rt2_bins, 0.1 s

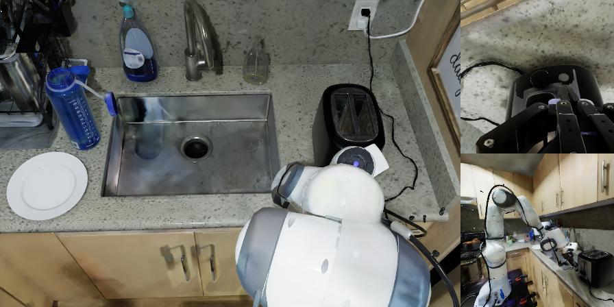R 509 -231 97, 41 -19 -89, 40 92 -1, 0. Camera -66 94 1096, 56 -3 -83, -5 -100 0

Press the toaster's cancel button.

0 129 128 126 128 127 124 255
